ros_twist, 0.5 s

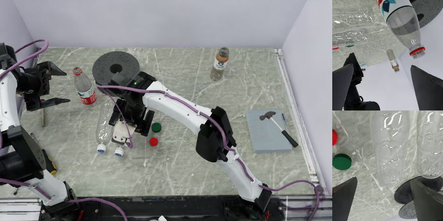R 296 108 108, -4 23 -97, 24 95 21, 81. L 353 331 222, 41 -32 -85, 91 17 37, 87. Camera -176 13 948, 52 -3 -86, -2 -100 2

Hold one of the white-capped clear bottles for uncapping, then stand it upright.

right_twist: {linear: {x: 0.000, y: 0.001, z: 0.001}, angular: {x: 0.00, y: 0.01, z: 0.00}}
right_gripper: {position: 0.082}
left_twist: {linear: {x: -0.023, y: -0.014, z: 0.040}, angular: {x: 0.32, y: -0.19, z: -0.57}}
left_gripper: {position: 0.088}
